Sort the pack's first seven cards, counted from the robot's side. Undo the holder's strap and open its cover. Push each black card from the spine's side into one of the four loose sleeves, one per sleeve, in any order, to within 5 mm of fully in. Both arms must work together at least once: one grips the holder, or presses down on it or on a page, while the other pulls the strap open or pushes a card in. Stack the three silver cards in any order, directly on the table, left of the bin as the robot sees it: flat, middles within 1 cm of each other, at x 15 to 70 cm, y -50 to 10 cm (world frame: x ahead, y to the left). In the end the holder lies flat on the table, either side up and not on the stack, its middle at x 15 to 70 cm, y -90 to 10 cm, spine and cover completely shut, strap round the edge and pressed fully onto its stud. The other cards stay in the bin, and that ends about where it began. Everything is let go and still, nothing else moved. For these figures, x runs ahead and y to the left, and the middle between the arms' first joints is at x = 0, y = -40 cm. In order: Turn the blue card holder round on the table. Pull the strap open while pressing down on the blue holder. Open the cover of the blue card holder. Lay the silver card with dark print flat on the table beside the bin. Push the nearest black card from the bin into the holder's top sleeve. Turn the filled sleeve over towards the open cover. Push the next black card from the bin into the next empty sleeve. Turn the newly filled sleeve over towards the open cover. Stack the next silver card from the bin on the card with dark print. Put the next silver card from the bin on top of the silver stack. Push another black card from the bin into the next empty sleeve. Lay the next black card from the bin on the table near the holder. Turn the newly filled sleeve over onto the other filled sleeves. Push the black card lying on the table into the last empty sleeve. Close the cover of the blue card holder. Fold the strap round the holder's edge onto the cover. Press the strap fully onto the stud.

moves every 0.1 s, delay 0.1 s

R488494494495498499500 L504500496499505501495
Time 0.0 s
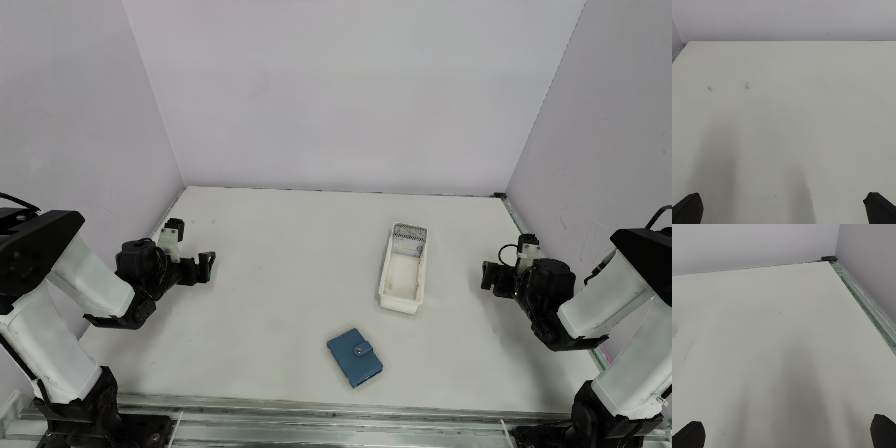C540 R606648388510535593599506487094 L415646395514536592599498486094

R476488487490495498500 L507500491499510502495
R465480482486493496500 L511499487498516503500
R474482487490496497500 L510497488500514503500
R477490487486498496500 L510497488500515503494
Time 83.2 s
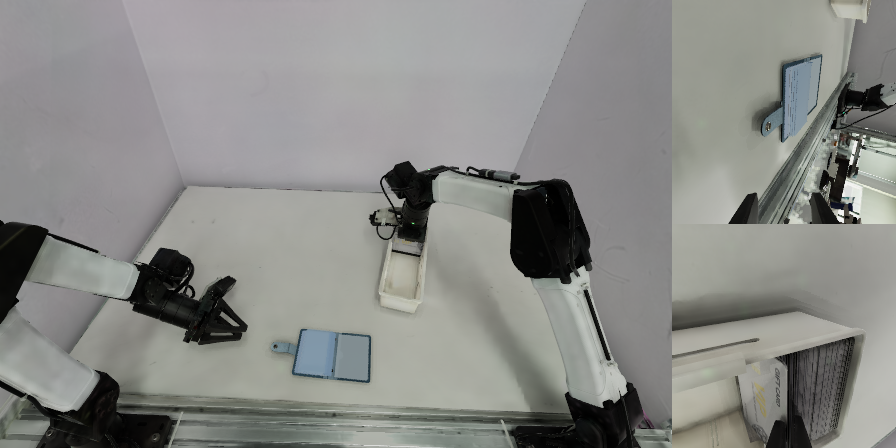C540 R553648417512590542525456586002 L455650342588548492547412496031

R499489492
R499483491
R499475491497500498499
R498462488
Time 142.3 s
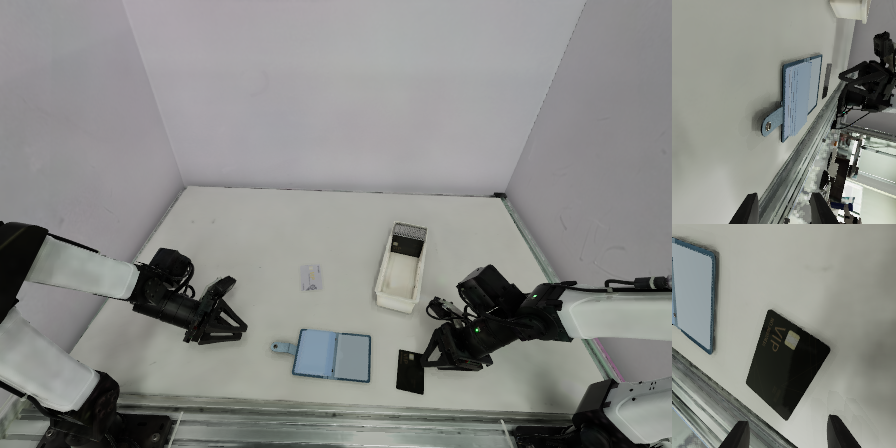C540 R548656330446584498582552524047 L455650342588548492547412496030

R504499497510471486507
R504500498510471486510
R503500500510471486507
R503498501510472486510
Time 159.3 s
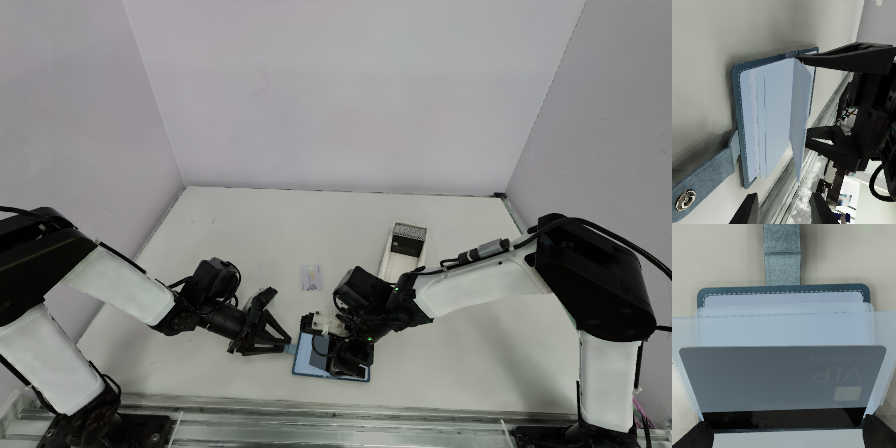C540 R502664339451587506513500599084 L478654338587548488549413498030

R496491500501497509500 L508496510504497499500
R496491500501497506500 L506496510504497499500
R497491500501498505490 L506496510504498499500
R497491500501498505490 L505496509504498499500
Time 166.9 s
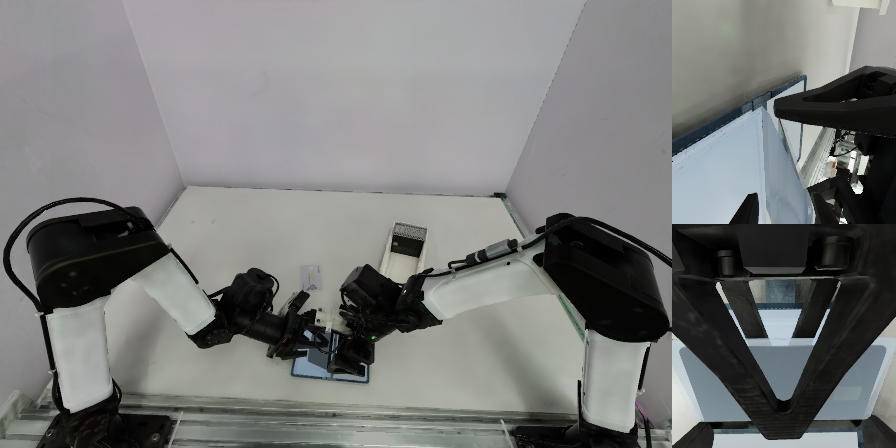C540 R500661339444583506510500599084 L495658339587548493548413497030

L493488499500502501492
R501500500500500500490 L498487502502502499483
L500487503502502498487
R503501499500500499504 L500489503502502498480
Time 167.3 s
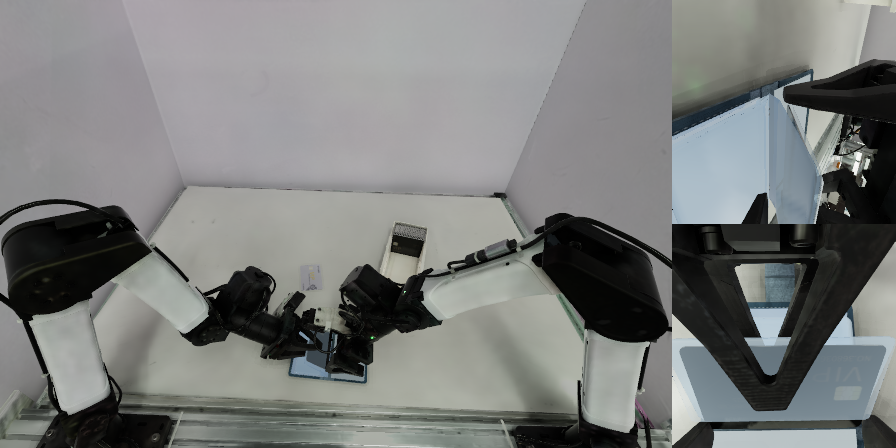C540 R499661339443582506510500599084 L493657338586550493550414497012

R504501499 L500492502501502498488
R503501499499500498490 L500493502500501498494
R503500500 L503488502501502496500
R503500499 L503488502501502496500
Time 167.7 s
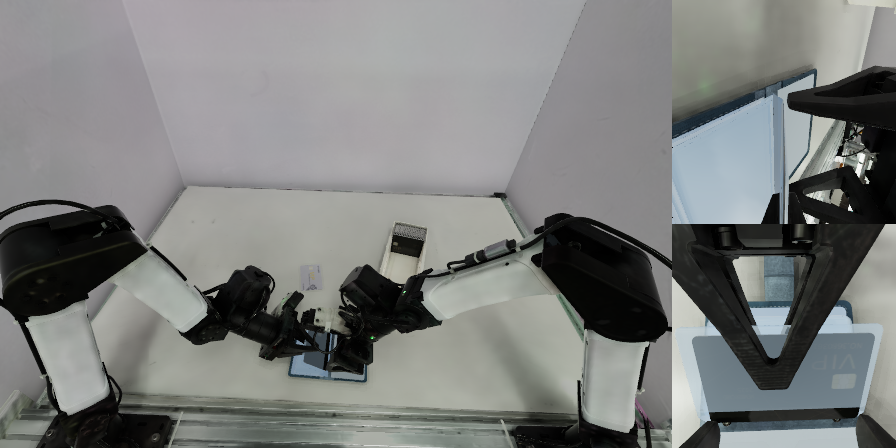C540 R499661339443582506510500599074 L492658338585553493553415498003

R504501499 L504488502501502496500
R504502498 L505487502502502495497
R503501499 L506487502503502495497
L507488502503502495497
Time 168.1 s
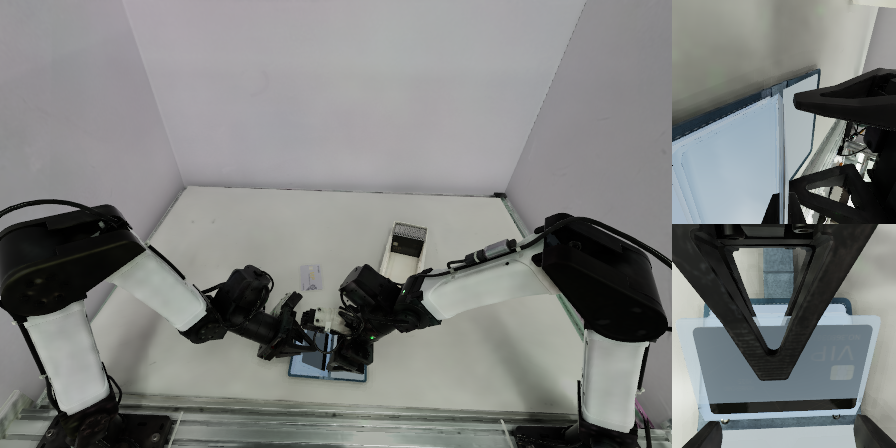C540 R500661339444583505510501599074 L492658338584553492553415499003

L506489502503502496497
L506491503503501496497
L505492504503501497497
L505494504503500497497
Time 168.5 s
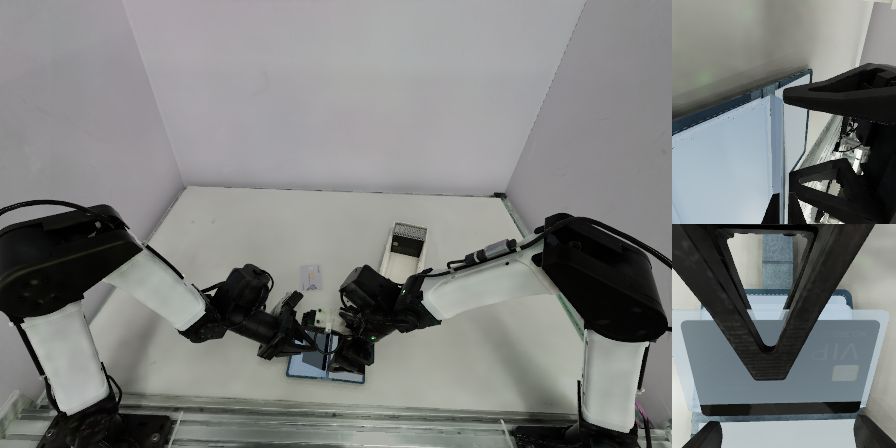C540 R500661338445583505510501599074 L492657338585552491552414498003

L504494504503500498497
L503496503
L503497503
L502497503
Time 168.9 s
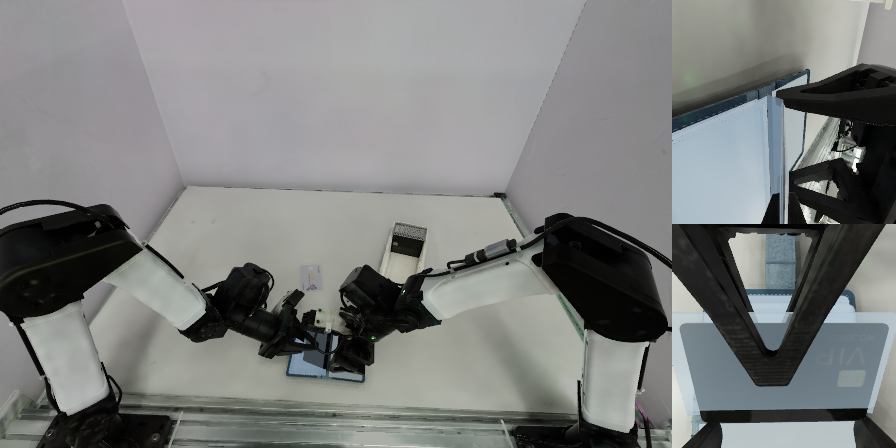C540 R500661339445583506511500599074 L493656338586551492551414497003

L502497502
L502497502
L502497502
L502497502
L502497502
L502498502
L502498502
L501498501
L501498501
L501499501
L501499501
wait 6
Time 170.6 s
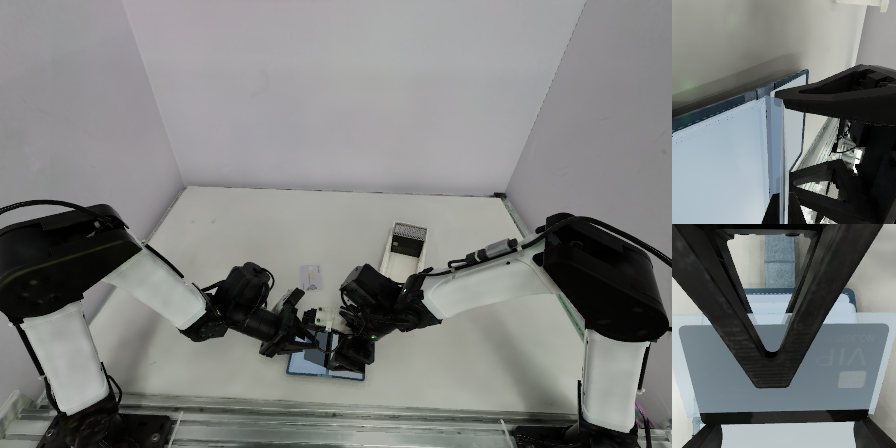C540 R500661339445583506511500599074 L493656338586551492550414496003

hold
hold
hold
R499500499500500501520
R499500499500500501520
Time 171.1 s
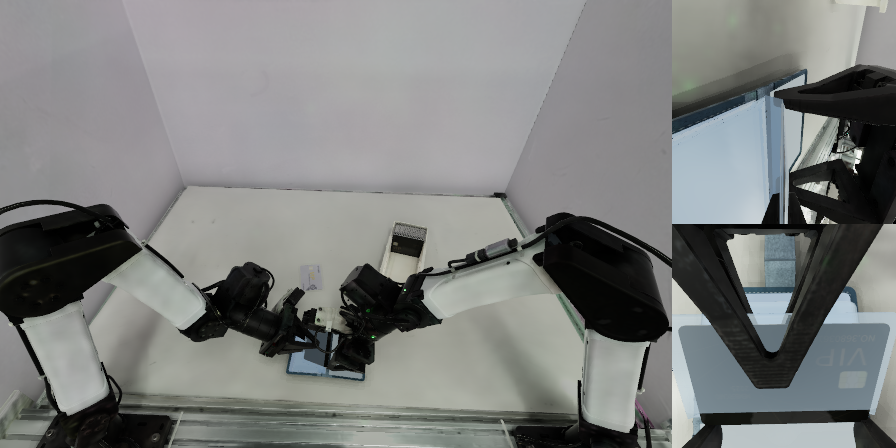C540 R500661339445583506511500599086 L493655339586550492550413495003

R499500499500500501514
L499502499
L499502499
L499502499
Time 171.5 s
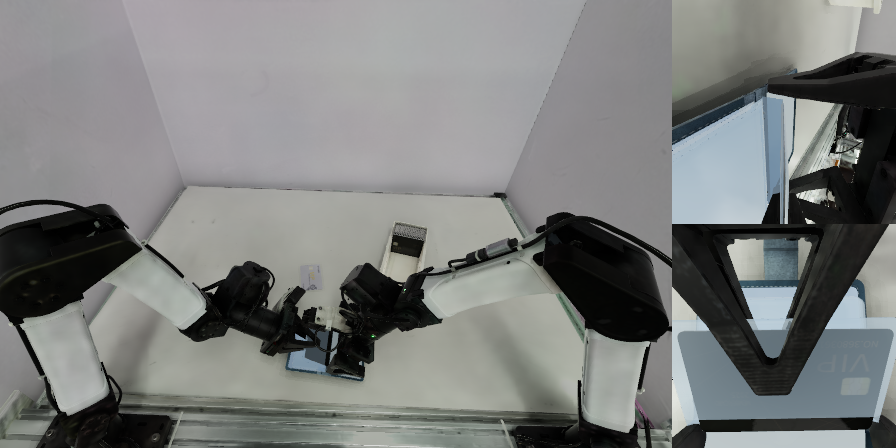C540 R500661340444583506511500599093 L493655339586550492549413495003

L499502498
L499502499
L499502499
L499502499
L499502499
L499502499
L499502499
L499502499
L499501499
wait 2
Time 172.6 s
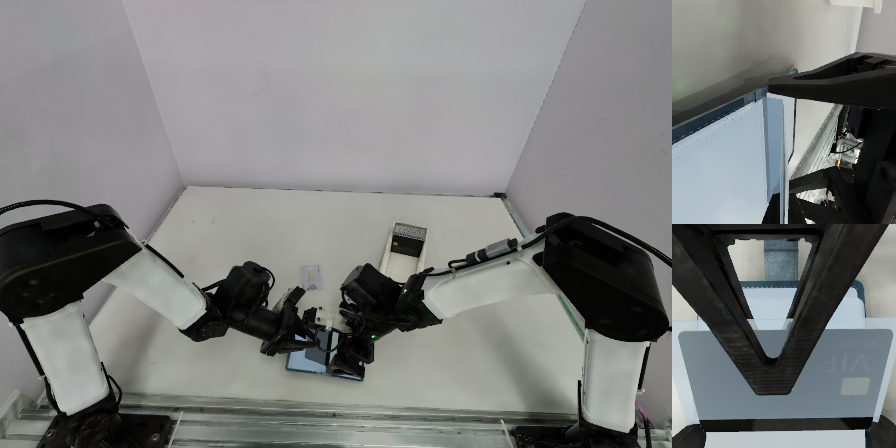C540 R500661339444583506511500599093 L493655339586550492550413495003

hold
R503498499
R504496499
R507492499
R509489499
